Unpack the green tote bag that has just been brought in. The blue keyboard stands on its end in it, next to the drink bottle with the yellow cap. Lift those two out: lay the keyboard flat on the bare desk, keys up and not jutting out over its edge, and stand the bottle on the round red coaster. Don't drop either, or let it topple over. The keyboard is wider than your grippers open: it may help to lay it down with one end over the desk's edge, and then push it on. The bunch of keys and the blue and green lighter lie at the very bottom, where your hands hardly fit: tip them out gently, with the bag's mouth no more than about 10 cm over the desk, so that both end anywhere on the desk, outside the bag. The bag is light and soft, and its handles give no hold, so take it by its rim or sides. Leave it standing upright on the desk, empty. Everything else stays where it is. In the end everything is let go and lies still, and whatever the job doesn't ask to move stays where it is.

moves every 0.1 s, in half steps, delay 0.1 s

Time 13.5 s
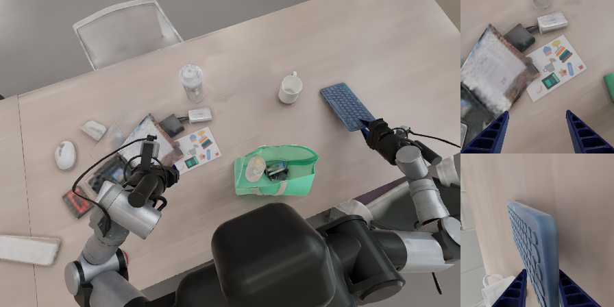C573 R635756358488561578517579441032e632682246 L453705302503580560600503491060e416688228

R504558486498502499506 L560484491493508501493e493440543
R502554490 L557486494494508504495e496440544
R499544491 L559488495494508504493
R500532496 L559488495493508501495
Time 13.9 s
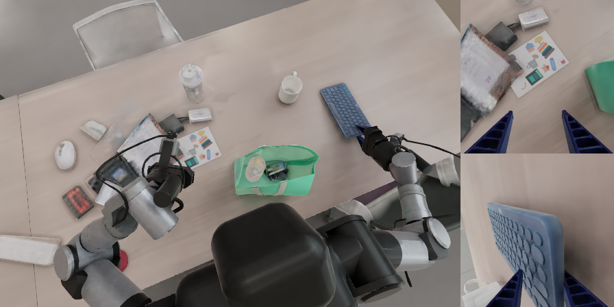C573 R635768355489561578517579441039e627690247 L466702301506583556599503485052e416677238

R502516486 L561490495493508501500e520454545
R505506472 L560492497493506501500e522452544
R509504463 L562494498493506501500
R507504464 L562494498493506501500
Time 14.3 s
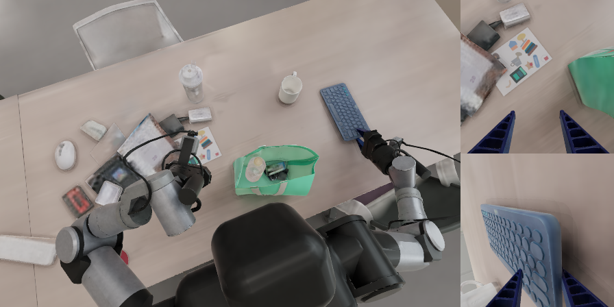C573 R637770352490561578516579441039e625692245 L478700300508586551598503480048e421669247

R502492466 L560496497493506501500e534460538
R498482464 L559498499493506501500e532454533
R491462470 L551500502495504502500
R483444478 L545502502496504500500
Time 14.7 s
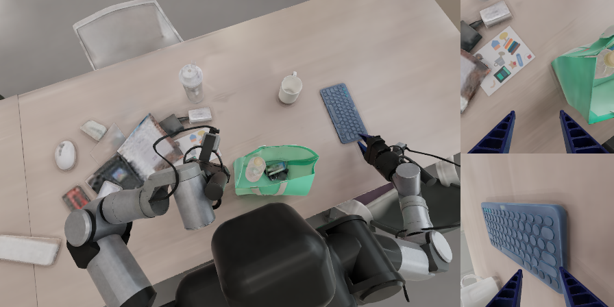C573 R637766346490561579515579441039e628689238 L491699299509588546597502476048e428662255

R476440479 L540502502e521464518
R476442485494496498500 L539502501497502501500e519454517
R476440494493496497500 L536502502497504503500
R473440497491496496500 L540504502495504502500
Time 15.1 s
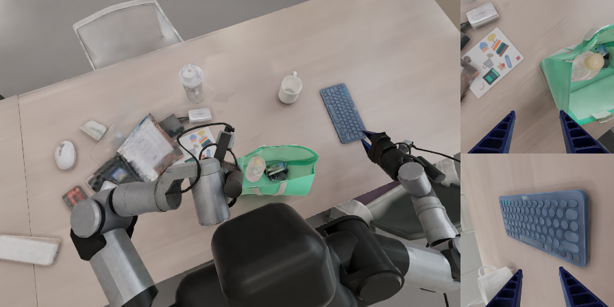C573 R634752345490562578515578440039e634674234 L500700299510589544597502474048e434656259

R484468491493496497500 L525502502e514466508
R484468497493496497505 L523502501498502499500e509458504
R482452501490500498505 L529500504497502501500
R475438509490498493500 L539502499
